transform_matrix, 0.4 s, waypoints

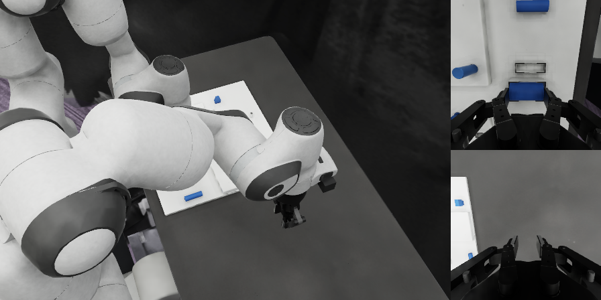R 415 -157 187, 0 0 -100, -5 -100 0, 32. L 295 207 45, 0 0 -100, -100 5 0, 55. Camera 86 -585 1140, 24 54 -80, 91 -41 0
right matrix: 0.999 -0.045 -0.002 0.415 -0.045 -0.999 0.003 -0.157 -0.002 -0.003 -1.000 0.187; gripper: 0.032
left matrix: -0.049 -0.999 0.002 0.295 -0.999 0.049 0.001 0.207 -0.001 -0.002 -1.000 0.045; gripper: 0.055

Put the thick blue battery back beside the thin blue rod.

left matrix: -0.049 -0.999 0.005 0.292 -0.999 0.049 0.000 0.207 -0.001 -0.005 -1.000 0.080; gripper: 0.015
